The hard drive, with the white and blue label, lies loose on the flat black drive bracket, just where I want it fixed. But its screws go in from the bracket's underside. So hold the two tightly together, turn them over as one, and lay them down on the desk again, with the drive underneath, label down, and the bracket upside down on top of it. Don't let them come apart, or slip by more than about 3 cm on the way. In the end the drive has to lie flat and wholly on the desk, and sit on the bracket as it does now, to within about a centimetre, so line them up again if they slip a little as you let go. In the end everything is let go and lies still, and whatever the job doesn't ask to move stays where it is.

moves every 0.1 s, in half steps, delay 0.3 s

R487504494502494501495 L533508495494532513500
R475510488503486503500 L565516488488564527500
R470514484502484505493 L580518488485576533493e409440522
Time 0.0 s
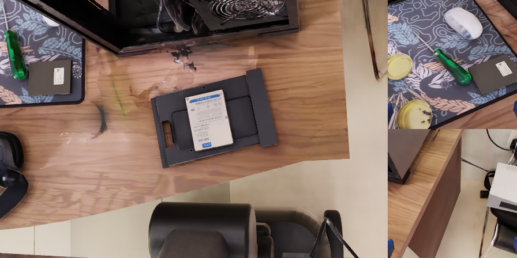C574 R548628273469560574593502538102e541581163 L343626272530557577593501462102e358604170

R472512485503484503495 L580518488487576534493e405428529
R471512487505484504493 L581524482485576533492
R471512487505486504495 L580522479483578532500
R469514486503486503493 L579520486487578534494e416426591
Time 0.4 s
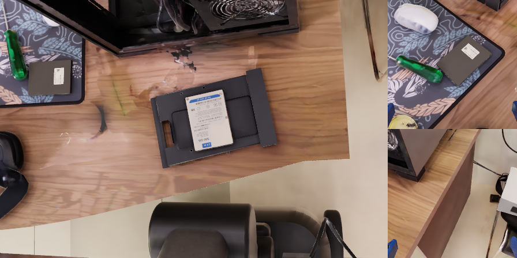C574 R543630271461558571588502547095e540582163 L355629270546569555567513427098e346597174

R469512486503484503495 L577518487489578533500e421412609
R469512486504484506493 L577522480490580531495
R471512487504484506495 L577520487493580530500
R469514486503484503493 L576520488496580527495e485446654
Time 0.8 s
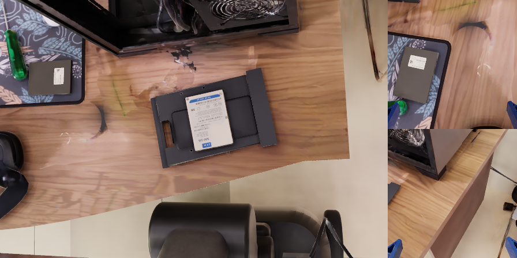C574 R537632268452555568583503556087e539584163 L371633267549585520516514402090e330584190

R469512486503484503495 L576518493499582522500e510478652
R469512486505484504493 L572518491501582518495
R469512486505484504495e512492503 L579518496502582514500
R469512486502484505493e516486503 L580518497505584509500e561488636
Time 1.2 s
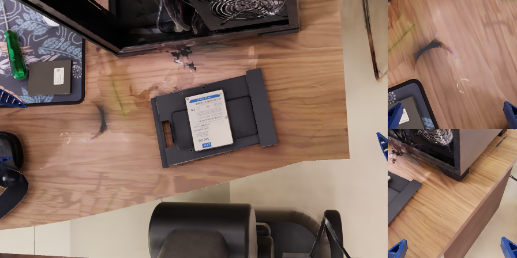C574 R531634265443552563575503566079e539586165 L386638263534593491459507409084e324573217

R471514482500484504495 L576520497507586508500
R470514484503484503493 L576520497506584505495
R469512486505484504495 L576522497506584505495e593486604
R469512486503484503492e518488508 L571520504507584503495
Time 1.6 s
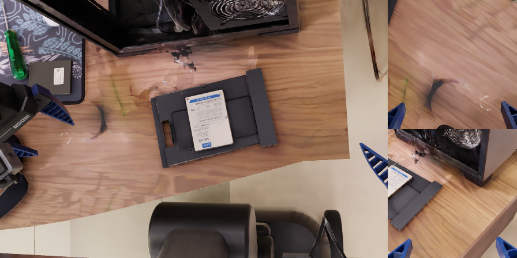C574 R525637262434549557567503574070e541586166 L402642262516596478414503449081e335574244

R469512486503484503495e523482508 L570518506505584502500
R471514482501484503493 L566518510503580503500e610480568
R471514482503484503495 L563518516503580503500
R469512486505482504493 L560516523503580503500
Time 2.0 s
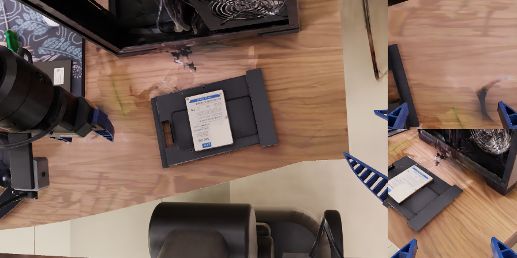C574 R518639259427546551558502582062e543586168 L417647261500597477400502508075e353573264

R469512486503484503495e523490517 L559516525503578503500
R469512486503484503493e527482517 L556514532501576503494
R472514480501482503495 L553514533501578503494
R473514483503484503493 L553514533500576504495e593474508
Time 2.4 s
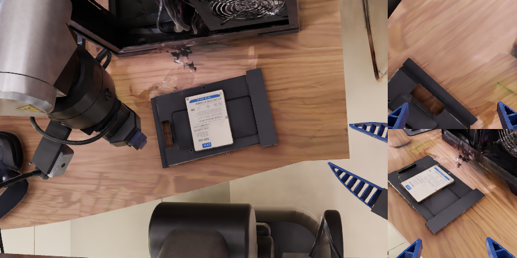C574 R512641256420542543548501588053e545586170 L430650265487597482422501562075e375571274

R470512484503484503495 L555514534500576504500e591474502
R480508491501490503500e514494513 L531506523501544503500
R494502499e514488508 L510502507500510500500
hold
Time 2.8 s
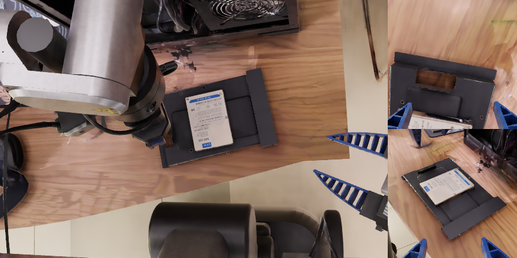C574 R507644253415540534537500593045e548585173 L441653271478597492468500595068e392568276

hold
hold
hold
L488524508
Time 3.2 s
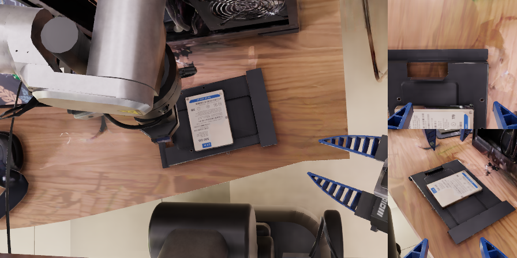C574 R505644252413539531534500594044e550584175 L444654273477597495480500598068e398567276

L476550513
L468564516501502503500
L469562514e500504500
L480552506e508492502
L485538504
L494526499
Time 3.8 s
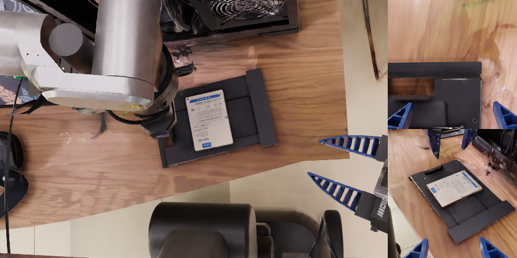C574 R505644252414539531534500594044e550584175 L440663276477597495480500598068e396570276

L495520498
L498512499500500500460
L498506499500500500460e508490502
L501502498500500500460e508488502
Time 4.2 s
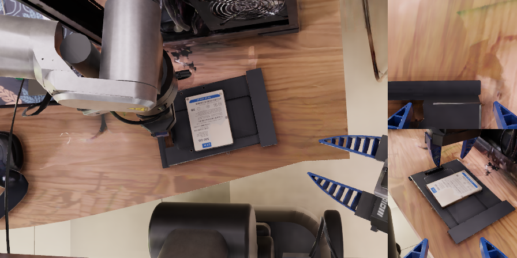C574 R505644252414539531534500594044e550584175 L437670276476597495480500598068e397570276

L501502498500502500460
L501502498500502500460
L501502498500502500460
R484510501521490492500 L499500497501500498490
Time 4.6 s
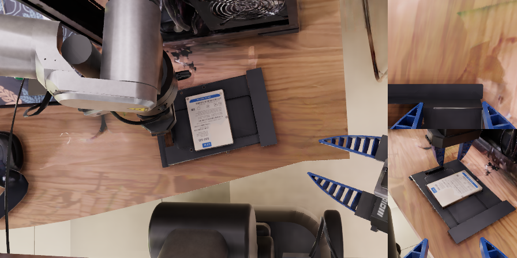C574 R505644252414539531534500594044e550584175 L437671276476597495480500598049e398569276

R469522506541480482500 L498496495502498496490
R457522511548476482495 L489496480502484496490
R457520513548476482495e488520503 L481498469501472498490
R457522513549476480495e488518503 L478498452498460499490
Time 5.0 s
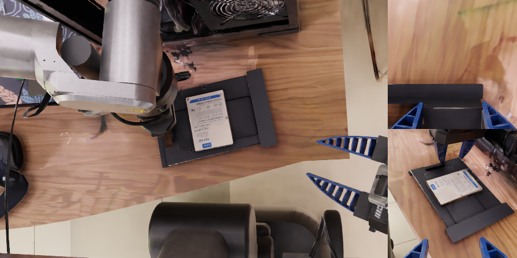C574 R504646252414540531529489595044e549585174 L437671276477597495480500598049e397569276

R457524507549474480500 L476498443500450500490
R457520511550474483500 L485498436500442500490
R457520511548476482500 L492500435500438500490
R457520511548476482495 L504500443499438497490
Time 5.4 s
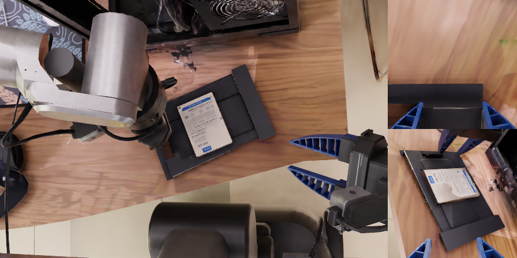C574 R496651254415543530507453588038e545590174 L433671268480597491457500590049e392569276

R457520511548476482500 L514498449499440497490
R458522514548476482495 L519498463501448498490
R457522513550476483500 L521498472501456498490
R457520513550476483500 L519498487501468498490
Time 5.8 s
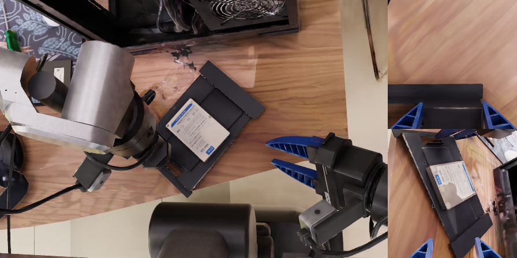C574 R489656255415544529486428568035e541595174 L432671257484597484425499566049e386571276

R457522511548478482500 L514498493498480499490
R474512508527488490500 L508498497498490499490
R489502504505498498500 L505498498
L504498500
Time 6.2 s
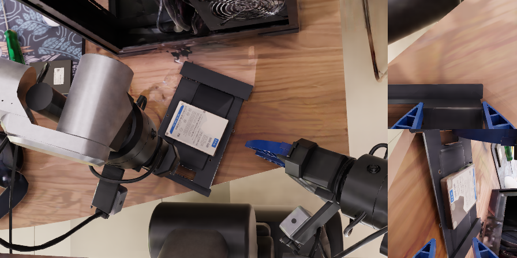C574 R481661258416545530465413534031e535600175 L435671251491598480408499539049e384573275

L503498499
L503498499
L503498499
L503498499
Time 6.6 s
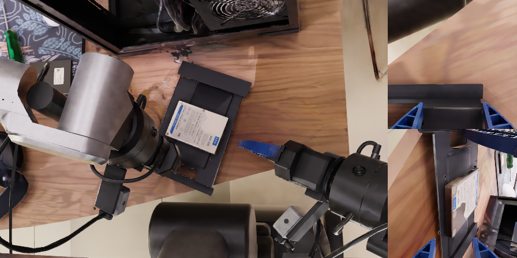C574 R478662259417546531460411522031e532602175 L436671250492597479406500535049e384573275

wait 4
R484512506505496498500 L499498502501500498490
R469524510511494496500 L499498502500500496490
R464522512507496499500 L499498502497500492490
R469518510 L499498502496500489490
R473514510 L498498499498500490490
R473512507 L498498499499500493490
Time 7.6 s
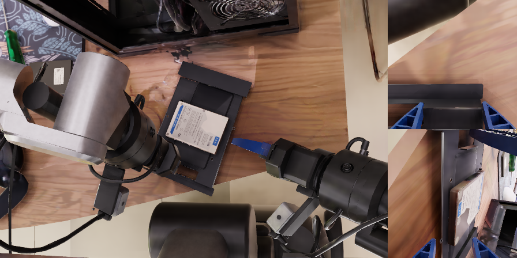C574 R474665260417546531457411518031e531604176 L436671250494597478406502535049e383573275

R465508510
R456504515
R472490509503498503500 L500494500
R493478501504498506500 L500488500502500501490
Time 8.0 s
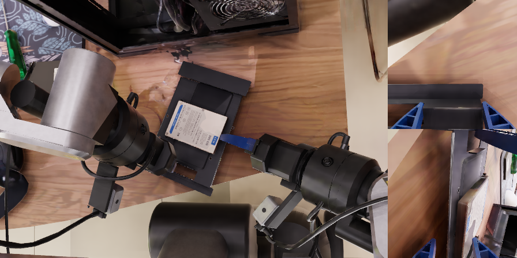C574 R469668262417546531457411517031e528607178 L436670250499597477406507535049e379573274

R503468497505500513500 L501474498503500503490
R502460496509500519500 L500466500501502507490
R496462500509500528500 L499460502503502508490
R492462503511500534500 L499458502504500506490
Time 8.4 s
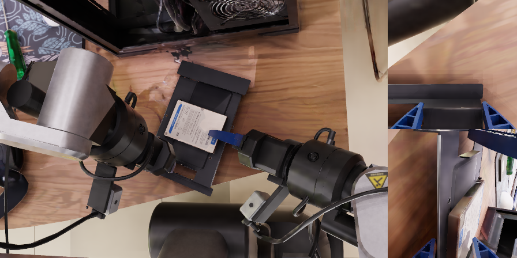C574 R465666264415543531460410516031e526608179 L436669250499597477406507534049e378572274

R484466506514500537500 L501460503502502505490
R481468509513500539500 L504462502503502503490
R486478507510500531500e501516536 L505474502
R494486504509500524500e514508533 L504482500
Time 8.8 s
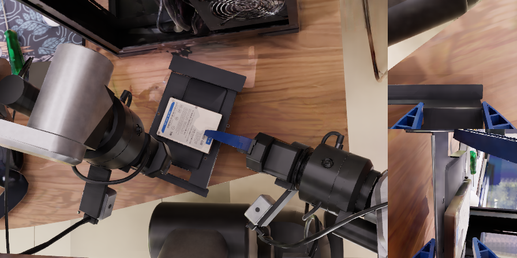C574 R464658264409522534479403508031e525610181 L436661250494597479406501534049e381567276

R497498497503498512469 L501492498
R496502498498498504469 Le509476504
R498496499502498501482 Le509478504
R498494499502498501488e514496502
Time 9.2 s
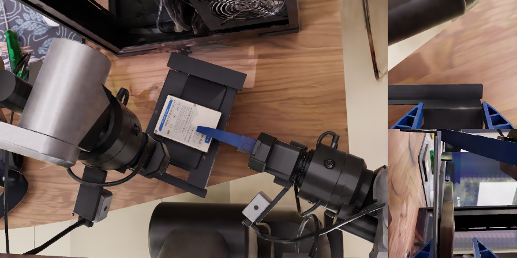C574 R461654265406501535499400501025e523613186 L436656250493598480406500535049e382564276

R499494497502500501488e513496501
R499496497500498500488
R498496499
hold
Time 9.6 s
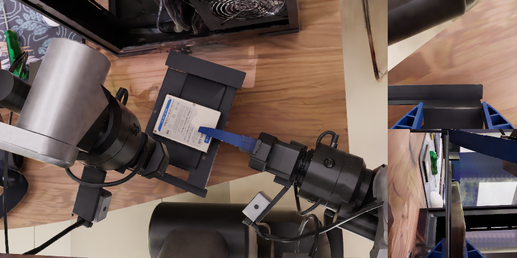C574 R461654265406501535500400501013e524613187 L436656250493598480406500535049e383562277

hold
hold
hold
hold
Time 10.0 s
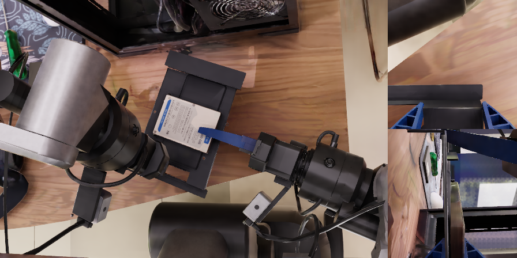C574 R461654265406501534500400501012e525613187 L436656250493598480406500535049e383562277

hold
L499498502500500500519
L499498502500500500519
L497486492500500500517
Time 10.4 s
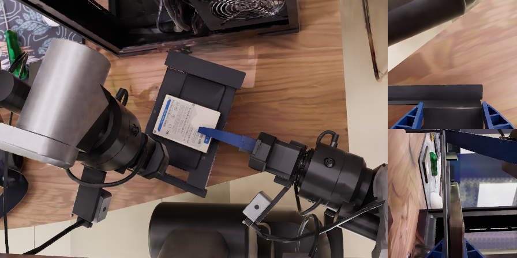C574 R461654265406501534500400501012e525612187 L436656250493598480406500535049e383561277

R504504502 L493476481
R506502501489504504490e517492497 L484470477
R508502502481508507490e519488493 L476470476499504502500e487468499
R503500493472504509490 L448476494500514500500e460464495
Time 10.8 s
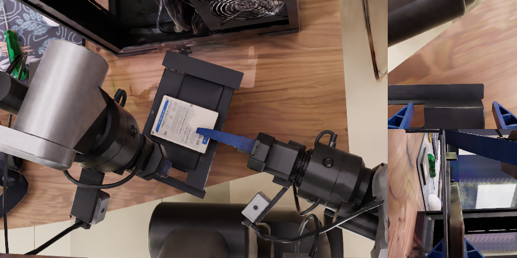C574 R460653265406500533500400501012e526612187 L436655249493598480406500535066e382560277

R502494495468506512490 L420482507503522499500
R508486497463508514490 L398486515503524499500
R509484495457510518490 L393486517503526499500
R510478493447512524490 L388486519502526501500
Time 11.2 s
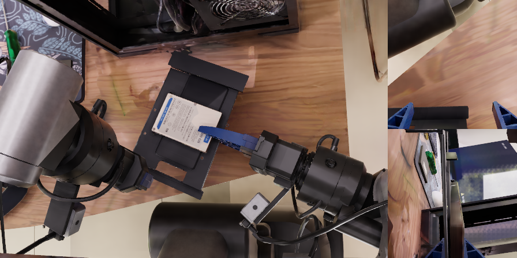C574 R462653265407500538507401516012e528610186 L428649247492598481409501542067e376554276

R510474492440514530490 L387486516502528501500
R512468492432516537490 L386488518503528499500e393482427
R512466492426516541490 L386488518503526499500e394486414
R513468491421518547490 L433492507500512500500
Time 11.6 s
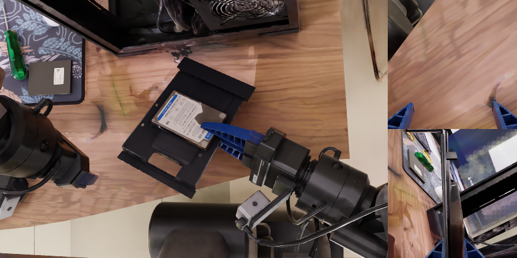C574 R464649265411500545524415547012e531606180 L407647251489598485420501560067e357548268

R516468490418520555490e508458458 L480496500
R514478489414522558490e506458459 L502500496
R519486493412524557490
R516504490411526554490
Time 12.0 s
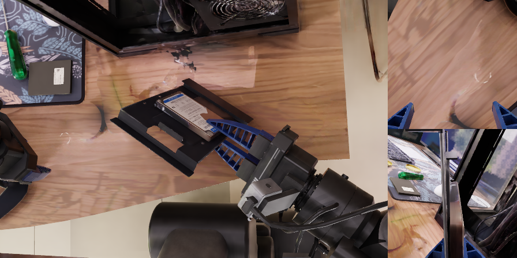C574 R466642265418500557554466577012e535598173 L390645254488598488429500571067e341545256

R514518489409528551490
R512532488414530549490
R509538489420532545490
R509546489430532543490
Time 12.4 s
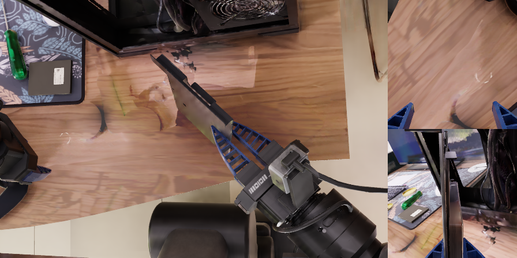C574 R471641264430510570567541562012e539589167 L390645254488598488429500571067e341545256

R507546490441532541490
R508550493454530538490e480512491
R506548496463528533490
R505544498471524529490
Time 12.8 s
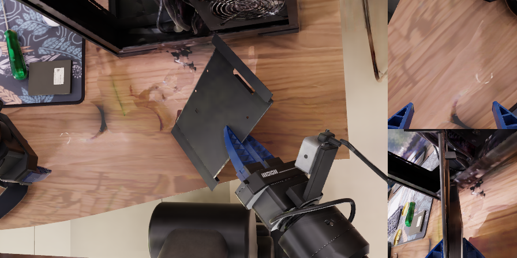C574 R473649263441529576554584510012e542584166 L390645254488598488429500571067e341545256

R505542498478520525490
R503542497484516521490
R503540499486514520490
R500522500492508512490
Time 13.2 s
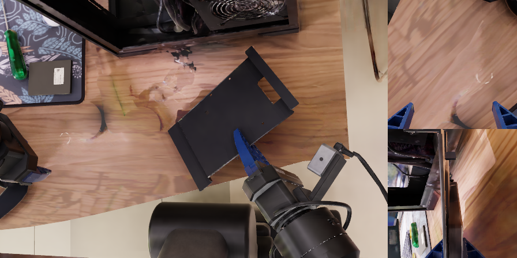C574 R475658262448535578531593479012e538587165 L390645254488598488429500571067e341545256

R499506502
hold
hold
hold
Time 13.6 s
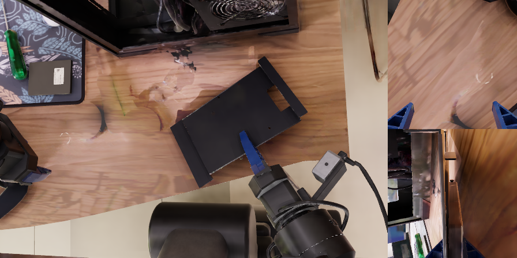C574 R476664262451537579520593469012e536591166 L390645254488598488429500571067e341545256

hold
R498508499502500501507
R498518499
R500524500500500500509
R500524500
R502526496499500497514
R502524495497500497496
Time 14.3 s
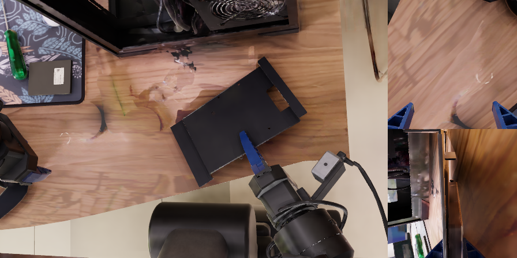C574 R475666262450535579518594470013e535592166 L390645254488598488429500571067e341545256

R502510496498500499505
R501500498498498499505
R531500452498500499506
R559500406
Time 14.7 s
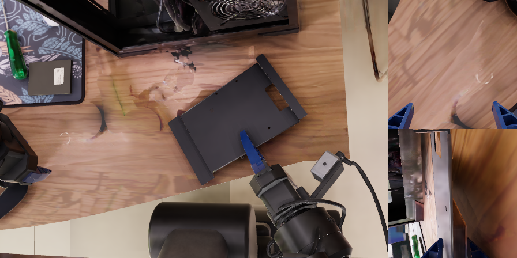C574 R475669262451535579519594470018e534594167 L390645254488598488429500571067e341545256

R572510386
R568506395
R552502425497500497519
R537502449497500497519
